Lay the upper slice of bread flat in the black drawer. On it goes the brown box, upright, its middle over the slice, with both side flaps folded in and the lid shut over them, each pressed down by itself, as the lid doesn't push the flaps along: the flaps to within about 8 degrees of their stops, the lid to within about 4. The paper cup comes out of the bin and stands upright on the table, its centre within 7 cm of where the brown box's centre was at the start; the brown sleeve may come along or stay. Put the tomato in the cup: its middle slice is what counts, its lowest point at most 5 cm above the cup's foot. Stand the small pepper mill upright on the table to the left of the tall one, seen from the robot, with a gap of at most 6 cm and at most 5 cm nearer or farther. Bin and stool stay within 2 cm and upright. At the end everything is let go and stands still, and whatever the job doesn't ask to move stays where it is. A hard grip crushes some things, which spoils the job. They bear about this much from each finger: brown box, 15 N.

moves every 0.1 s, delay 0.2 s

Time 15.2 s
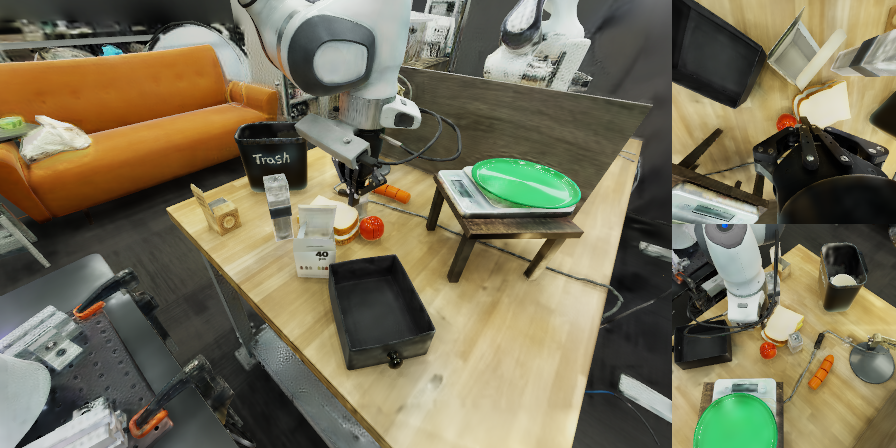C540 R510585367494600506434492575000e431452312

R497499500
R498499500
R498499499
R499499499
R499499499
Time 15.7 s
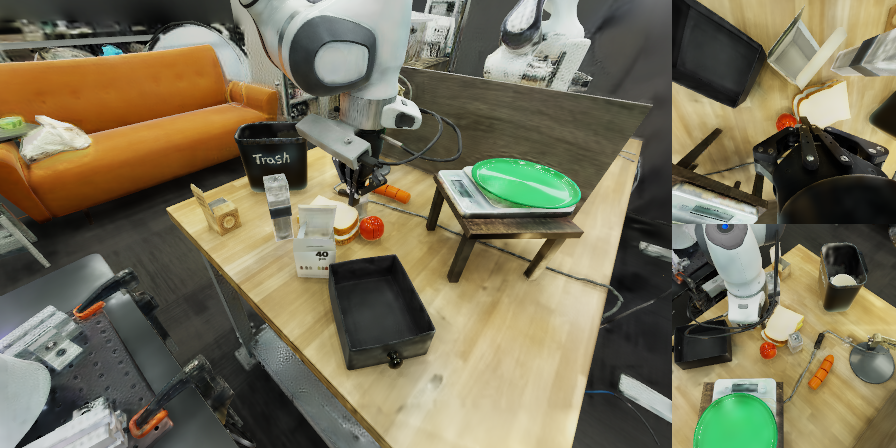C540 R510585367494600506434491575000e432453312

R499499499
R499499499
R500519496500497500500
R501540494500493500500
R502553493500491499500
R505560493500491498500
R506551496500494498500
R506540500500496498500
R507525505
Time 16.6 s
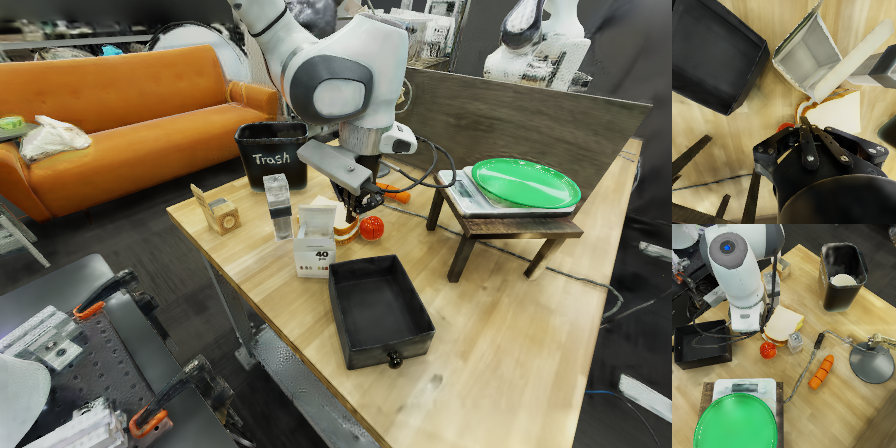C540 R508599364492600505428491569000e435457315

R507516508
R504507512502500497500
R500502514
R496499516
R493497516
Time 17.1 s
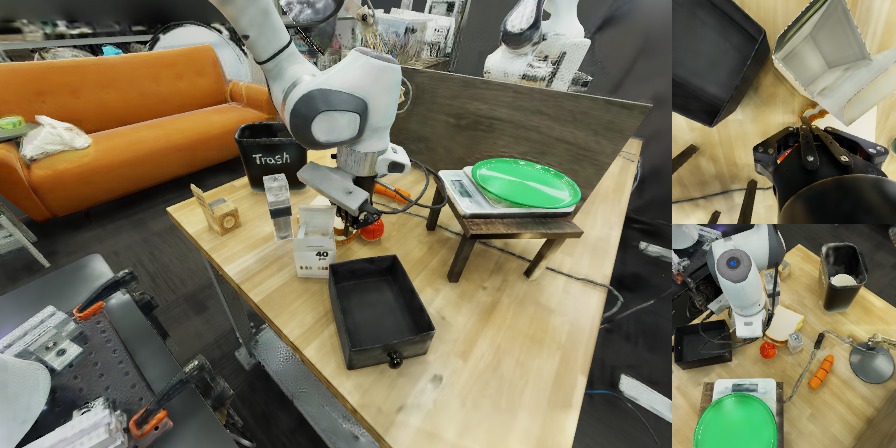C540 R507605366492600505427491568000e437461318

R495497514
R497497511
R500497507
R502497504
R504484502500501497500
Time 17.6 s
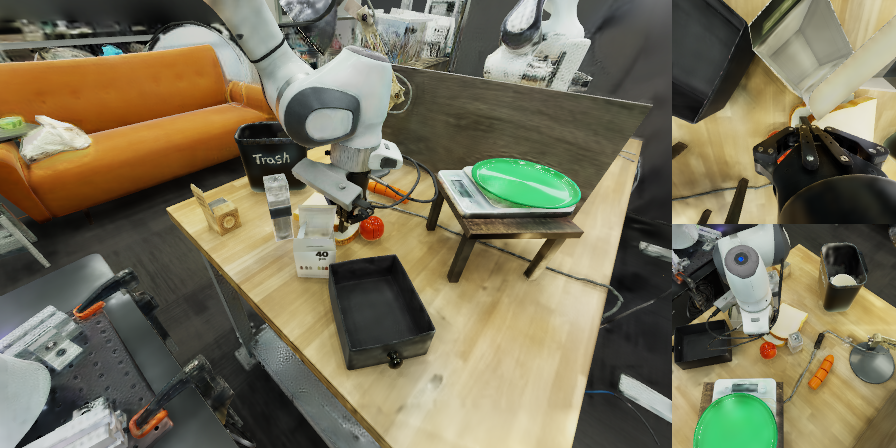C540 R504605369492600505426491567000e436460318

R505471501499501496500
R498458503496499492500
R490451504492497489500
R473449509486494482514
R460449514482492477510
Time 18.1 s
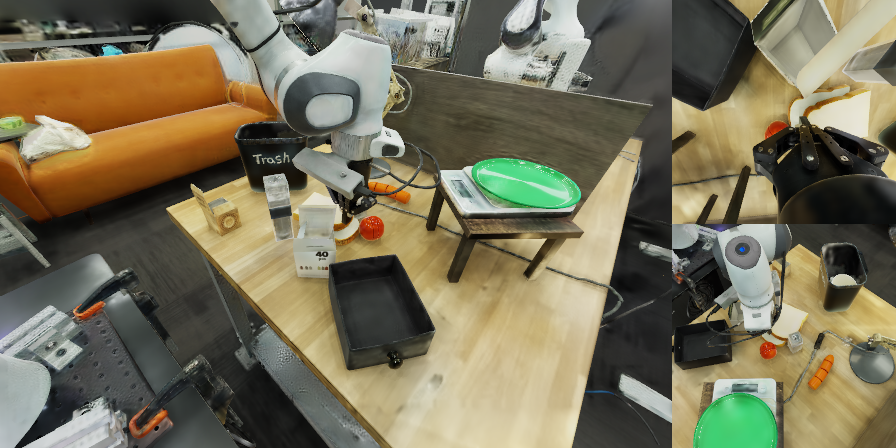C540 R507597372498600504426496567000e431457318

R450460519479490472517
R446470522478488468508
R445486522476487465521
R448496522474486462514
R461509520477488466522
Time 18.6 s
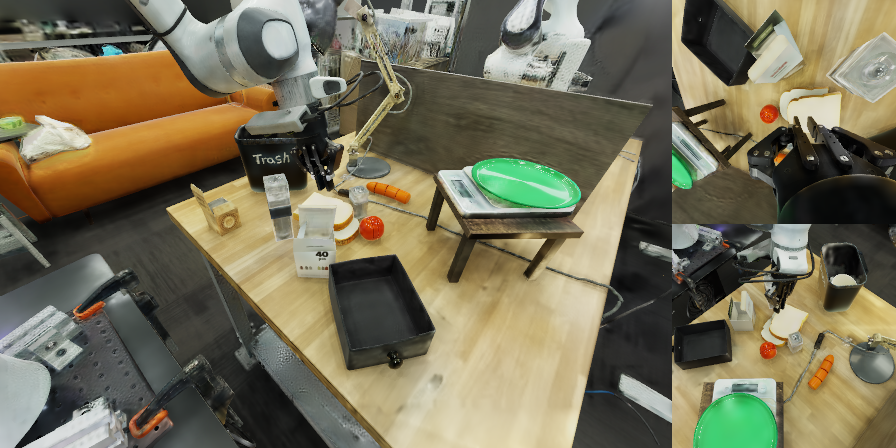C540 R490582381533593481423537551021e410451322

R475518519481490470513
R494527514487494477516
R508530511491496482510
R518521507495498488506
R521511505498499493500
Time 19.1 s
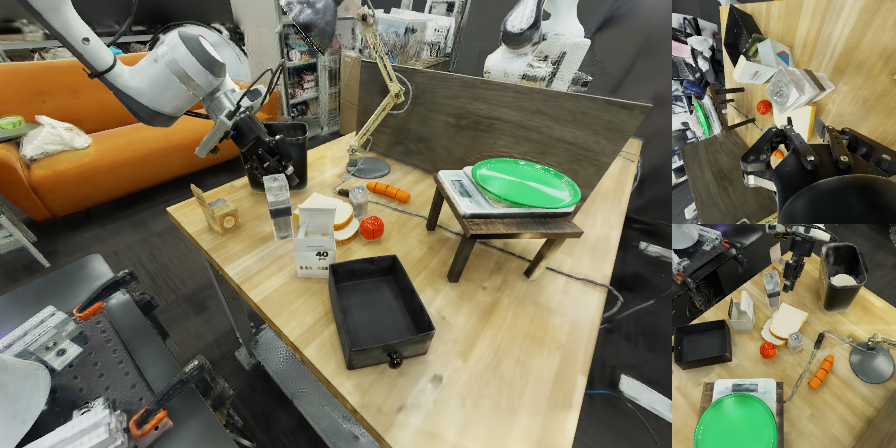C540 R473590387560574469433568531049e393457331

R518502506499499495500
R514497507500499496500
R511496507501498497500
R509497506500498497500
R508498506500498497500
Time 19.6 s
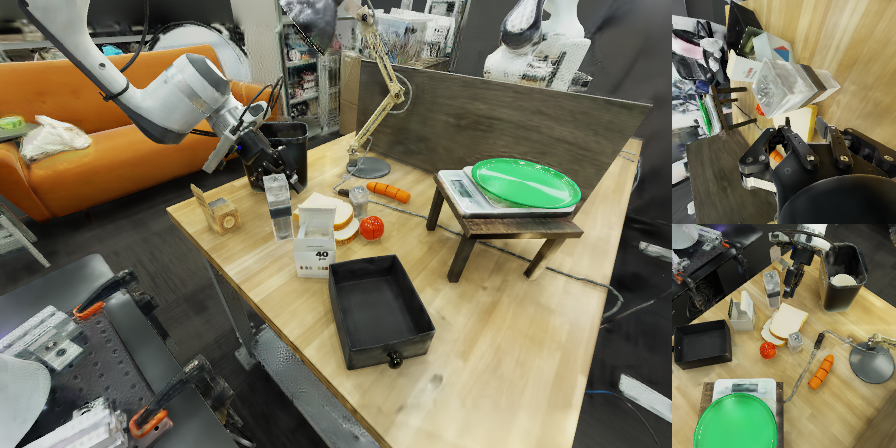C540 R476594386563570467436571530050e391463337

R508498506500498497500
R507498505500498498500
R506500504
R503501502
R502501501
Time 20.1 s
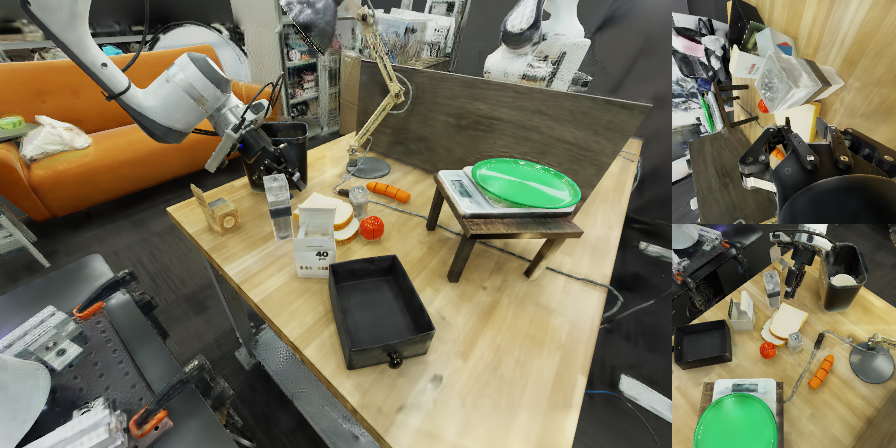C540 R478593387564569468437572529050e391463337

R500501501
hold
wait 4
R502514500
R505527501500499501500
R507532500
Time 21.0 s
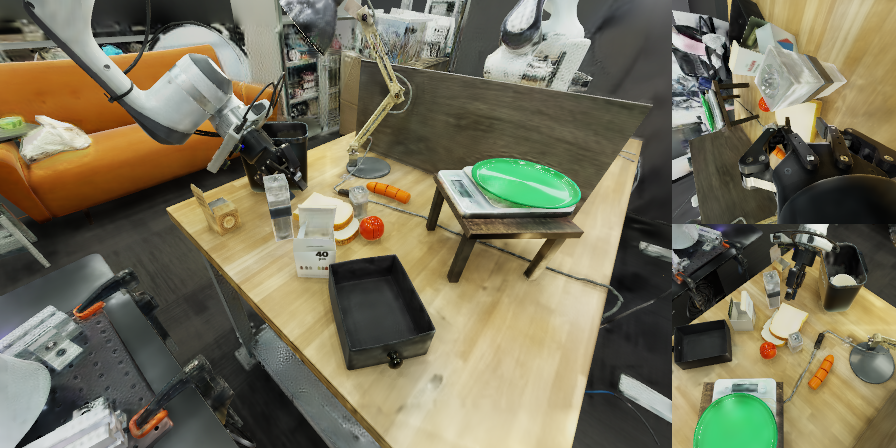C540 R478593388565569468437572529050e391465338

R508533500500499500500
R507527499
R507520499
R506515499
R507512498
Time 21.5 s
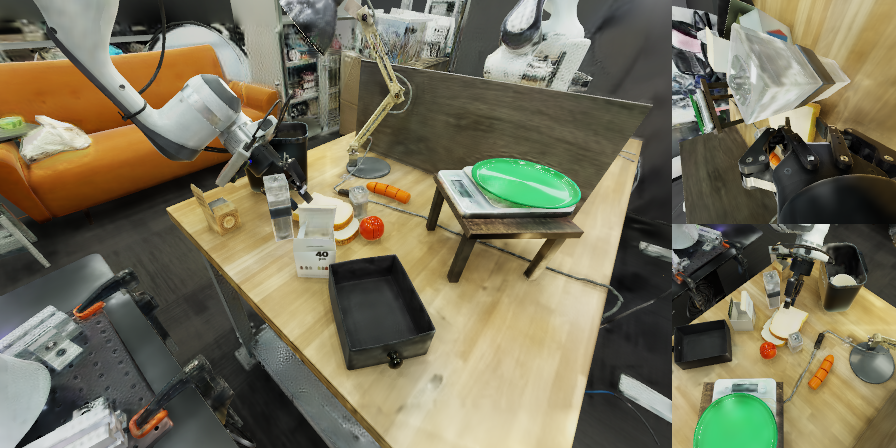C540 R482603387565569469437572528050e392470342

R507511498
R508510497
R505507498
R503504499
hold
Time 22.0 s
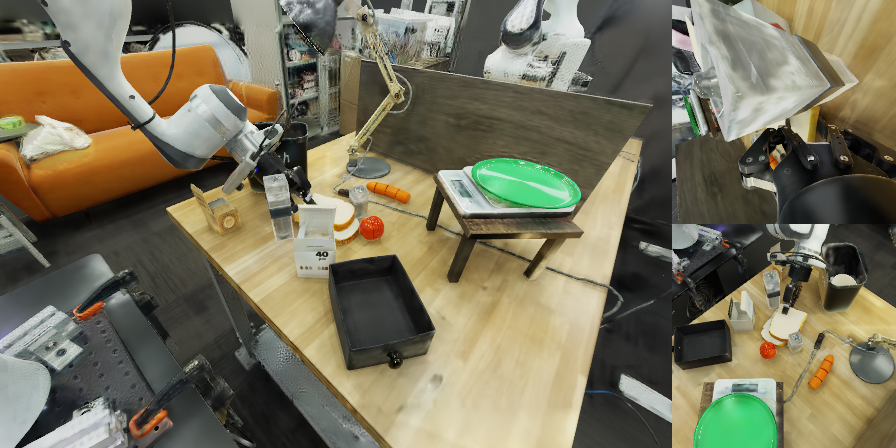C540 R485606385565569469437572529050e393473343

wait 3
R500502501
R501504501
R501504501
R501503500
R501502500500500501460
R500501500500500501460
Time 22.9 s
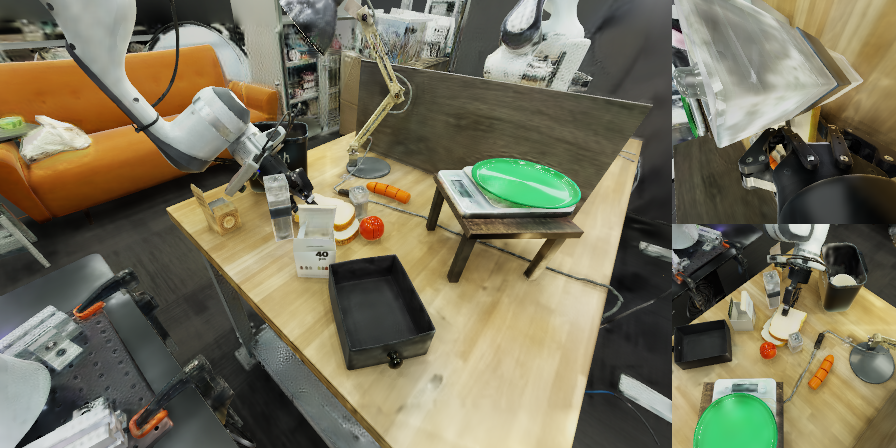C540 R485607385565569469437572528050e394473344

R500501500500500501460
R499501500500500501462
R499502499500500501466
R499502498500500501466
R498502498500500501466
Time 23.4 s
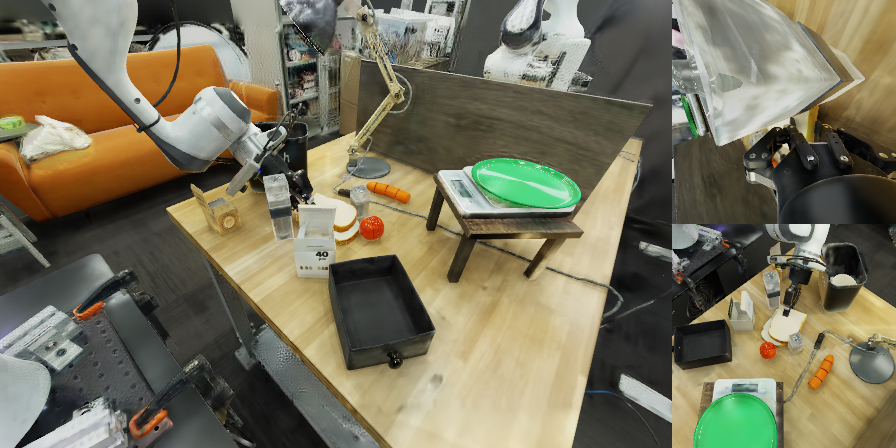C540 R486607386565569470437572529034e394473344

R498502499
R498502499
R498502499
R498502499
R498502499
R498502499
R498502499
R498502499
R498502499
R498502499
R498502499
R498502499
R498502499
R498502499
R498502499
R498502499
R498502499
R498489500
R498477501
R499468500
R499461499
R501455495498500500469
R503451491498500499470
R504448487498500499473
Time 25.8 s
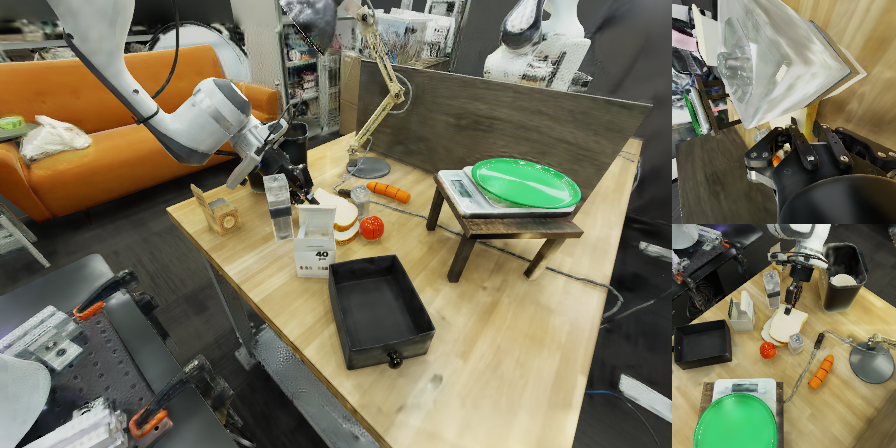C540 R486601387564571471436571530027e395469341

R505446485498500499476
R501444485497500499479
R497442487497500499481
R489432491497500499484
R483423493497501499486
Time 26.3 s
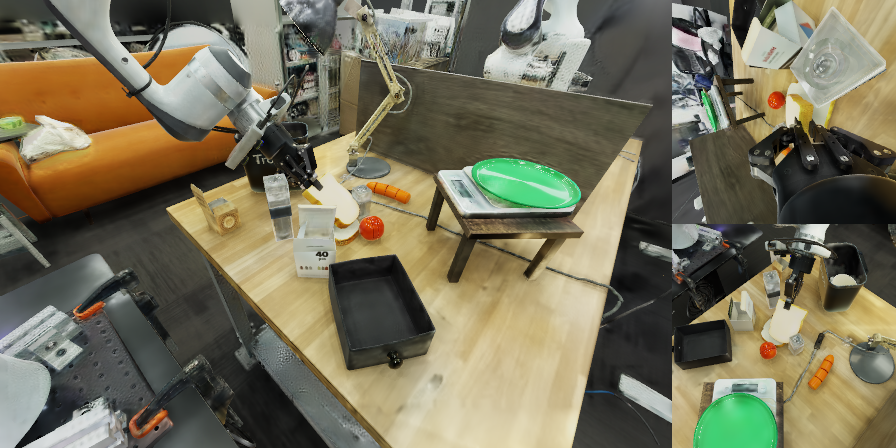C540 R490586386565571471436571530013e396460334

R485417489497503499486
R489416483498505499486
R499420470498510500490
R507424459498514500490
R512437449497518500490
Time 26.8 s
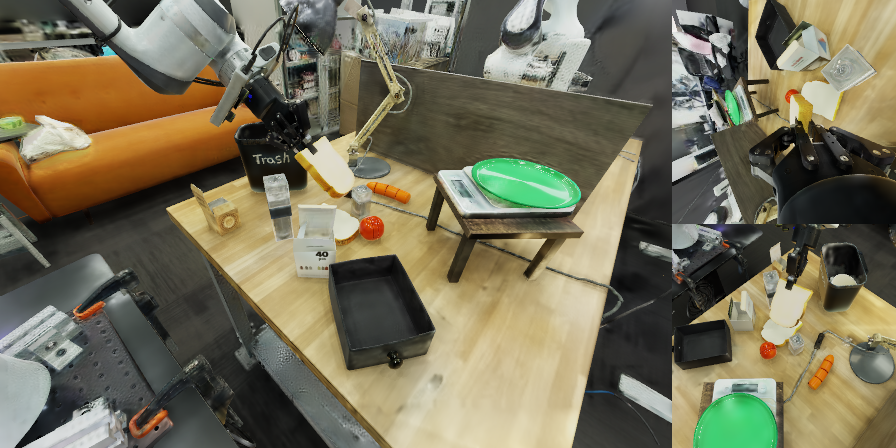C540 R487562386564570469438571532013e397449321

R515447445497522499490
R518463438497527499490
R520476432498533499490
R523488427499537498490
R526494425499539498490
